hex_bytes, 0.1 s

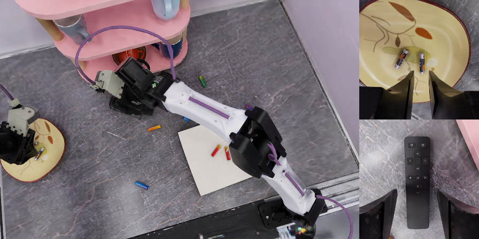R -153 711 258, -61 78 14, 20 -2 98, 60. L -440 687 103, 16 94 31, 90 -1 -44, 20. Camera 746, 1 96 28, 100 -1 0

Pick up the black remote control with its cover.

7F98068068008008004BA800800800800800800C18
